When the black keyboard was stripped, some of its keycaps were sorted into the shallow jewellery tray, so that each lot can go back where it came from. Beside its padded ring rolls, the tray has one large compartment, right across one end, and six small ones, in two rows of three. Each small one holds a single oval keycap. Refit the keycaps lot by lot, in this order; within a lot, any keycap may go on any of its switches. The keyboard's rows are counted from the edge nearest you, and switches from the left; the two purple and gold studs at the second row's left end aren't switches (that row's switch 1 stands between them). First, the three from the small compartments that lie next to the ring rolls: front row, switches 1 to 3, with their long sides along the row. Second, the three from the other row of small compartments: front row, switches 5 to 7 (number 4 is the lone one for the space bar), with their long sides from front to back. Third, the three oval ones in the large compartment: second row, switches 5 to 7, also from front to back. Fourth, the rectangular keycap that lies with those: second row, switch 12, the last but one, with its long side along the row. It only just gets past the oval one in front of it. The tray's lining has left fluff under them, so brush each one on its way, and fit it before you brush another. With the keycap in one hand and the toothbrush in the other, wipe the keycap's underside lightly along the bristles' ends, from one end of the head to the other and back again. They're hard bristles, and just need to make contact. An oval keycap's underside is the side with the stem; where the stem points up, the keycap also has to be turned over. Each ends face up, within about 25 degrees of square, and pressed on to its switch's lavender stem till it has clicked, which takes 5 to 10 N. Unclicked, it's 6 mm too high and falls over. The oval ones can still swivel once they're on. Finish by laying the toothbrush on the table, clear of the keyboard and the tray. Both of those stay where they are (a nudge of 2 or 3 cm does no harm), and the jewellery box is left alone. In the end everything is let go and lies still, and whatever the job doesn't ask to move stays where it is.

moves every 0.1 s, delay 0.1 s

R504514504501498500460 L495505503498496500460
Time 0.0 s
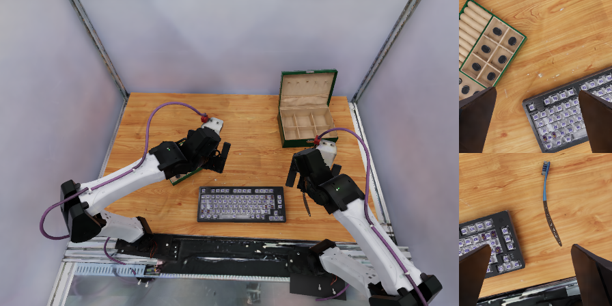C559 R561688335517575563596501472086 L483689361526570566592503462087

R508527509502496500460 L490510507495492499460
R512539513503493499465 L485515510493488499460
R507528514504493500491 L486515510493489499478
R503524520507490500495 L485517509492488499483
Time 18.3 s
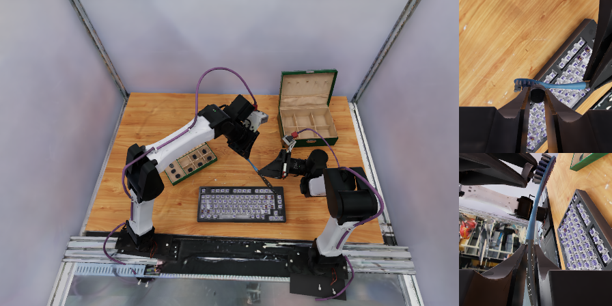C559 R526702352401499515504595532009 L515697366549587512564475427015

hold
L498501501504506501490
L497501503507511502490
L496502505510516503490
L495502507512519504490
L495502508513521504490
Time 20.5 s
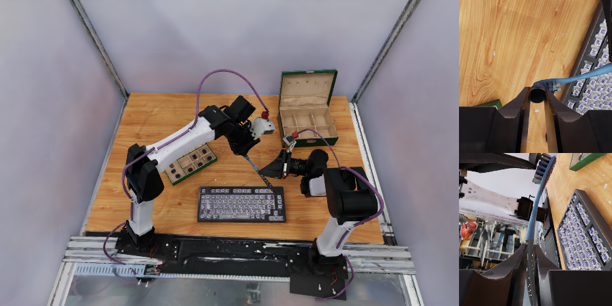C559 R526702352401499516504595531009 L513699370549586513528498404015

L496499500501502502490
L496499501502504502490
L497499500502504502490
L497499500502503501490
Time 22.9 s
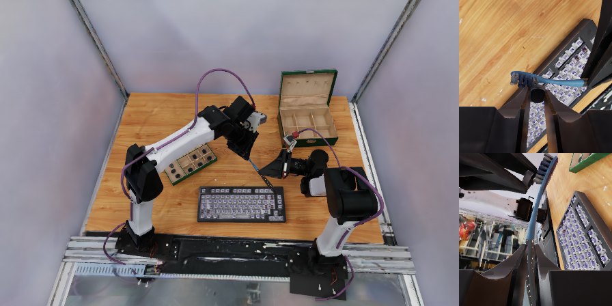C559 R526702352401499516504595532009 L515698365548587512567472431015

L502498503
L502498504
L502499504
L501500503
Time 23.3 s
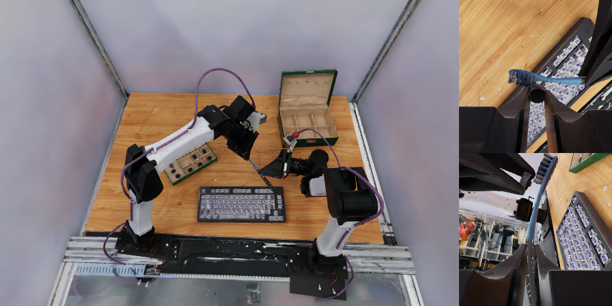C559 R526702352401499516504594532009 L515697364548587511567472431015

L501502502
L500503502
L500503502
L500503502500499500490
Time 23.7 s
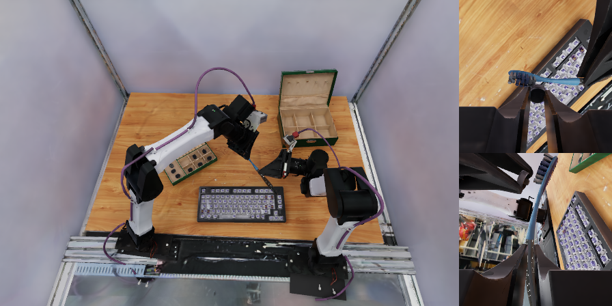C559 R526702352401499516504594532009 L515697365549586512567472431015

L501502501499498500490
L499488496498492496490
L498475491496486492490
L488483482499493494490
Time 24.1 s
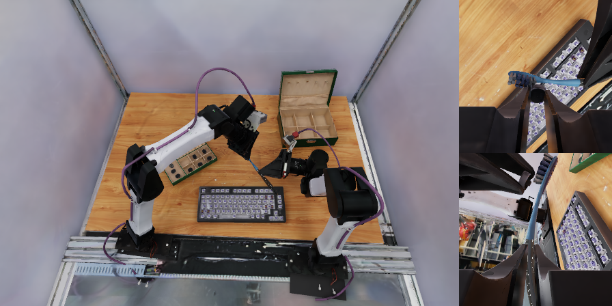C559 R526702352401499516504595532009 L515697364549587512568471433015

L478491474503503497490
L477497473505509498490
L478503473508514499490
L479510473509518500490
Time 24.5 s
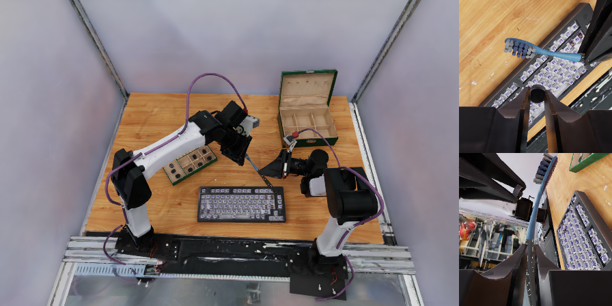C559 R526702352401499516504595532009 L509697358549587511569470435015

L480511476509518501490
L479510475510520501490
L479510475511521500490
L480510477509519500490
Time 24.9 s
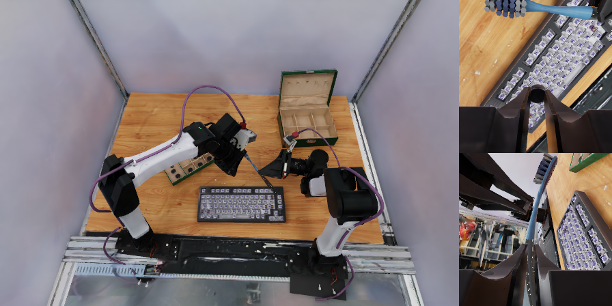C559 R526702352401499516504595532009 L502703350546588507559476423015

L478511475509520501490
L478513476510521501490
L479514477509519501490
L477515475509520501490
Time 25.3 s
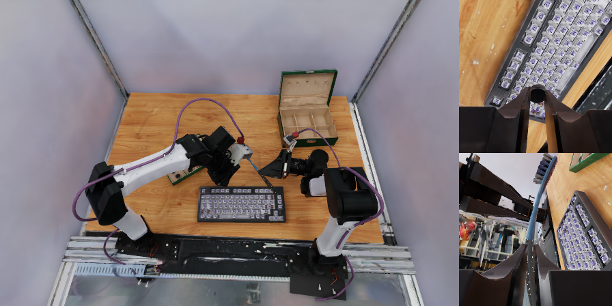C559 R526702352401499516504595532009 L495708341544590504545482413015

L477515476510521501490
L478515479509519501490
L476516477510520502490
L476517477510520502490
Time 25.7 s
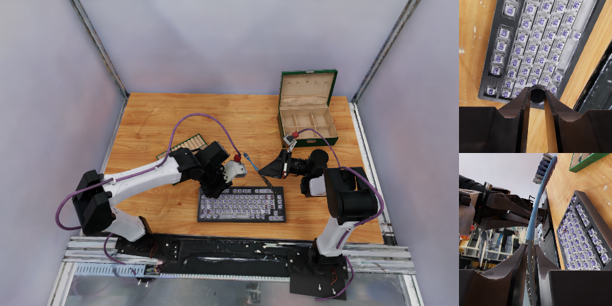C559 R526702352401499516504595532009 L488713333541591501529488405015

L477517479509518503490
L478517481508516503490
L482516486507514503490
L482517487506513503490
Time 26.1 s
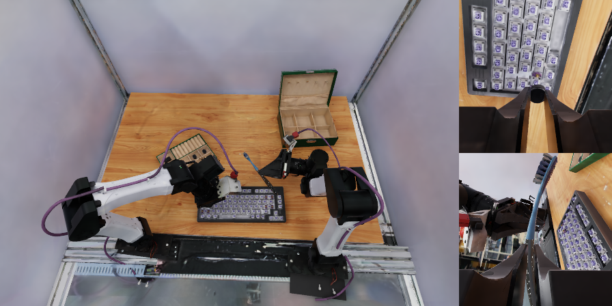C559 R526702352401499516504595532009 L481718326538592500513494401015

L484515488505511503490
L487512491505509502490
L490511494504506503490
L492511497502504503490
